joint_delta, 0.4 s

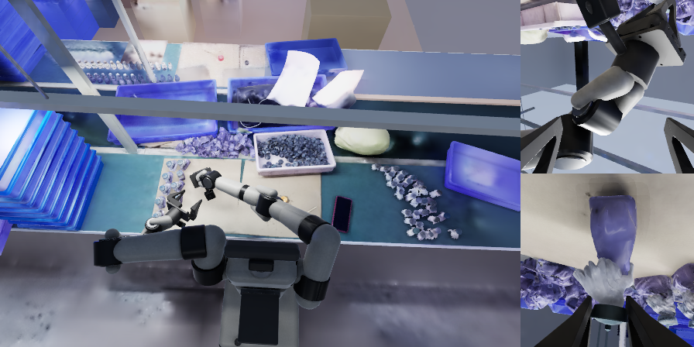R joints -39 -38 -67 -35 -114 -30 -48, 474 309 80, 61 18 -78, -42 90 -13, 27. L joints -63 92 -116 -104 -117 55 9, 300 309 206, 87 -45 -23, 46 89 -1, 85. Camera -159 -4 1290, 48 3 -88, 6 -100 0

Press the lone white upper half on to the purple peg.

R516473509539466507520481 L499504500500501497507501
